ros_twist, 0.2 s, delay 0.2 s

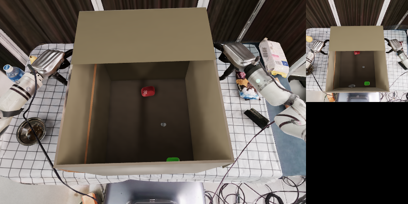R 611 -254 285, 11 66 -74, 88 28 38, 106, tips -18 63 141, -23 159 140, -27 81 82, -41 81 70, -57 80 61. L 603 256 282, 20 -52 -83, 91 -22 35, 103, tips -17 61 142, -10 153 146, 9 80 89, 27 80 84, 43 78 76. Camera 207 -32 882, 40 1 -92, -2 -100 -2

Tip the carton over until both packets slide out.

right_twist: {linear: {x: 0.001, y: 0.001, z: -0.002}, angular: {x: 0.00, y: 0.00, z: 0.00}}
right_gripper: {position: 0.106}
right_thumb: {thumb_x: 0.000, thumb_y: 0.000, thumb_z: 0.000}
right_index: {index_x: 0.000, index_y: 0.000, index_z: 0.000}
right_middle: {middle_x: 0.000, middle_y: 0.000, middle_z: 0.000}
right_ring: {ring_x: 0.000, ring_y: 0.000, ring_z: 0.000}
right_little: {little_x: 0.000, little_y: 0.000, little_z: 0.000}
left_twist: {linear: {x: -0.003, y: -0.001, z: -0.001}, angular: {x: 0.00, y: 0.00, z: 0.00}}
left_gripper: {position: 0.103}
left_thumb: {thumb_x: 0.000, thumb_y: 0.000, thumb_z: 0.000}
left_index: {index_x: 0.000, index_y: 0.000, index_z: 0.000}
left_middle: {middle_x: 0.000, middle_y: 0.000, middle_z: 0.000}
left_ring: {ring_x: 0.000, ring_y: 0.000, ring_z: 0.000}
left_little: {little_x: 0.000, little_y: 0.000, little_z: 0.000}
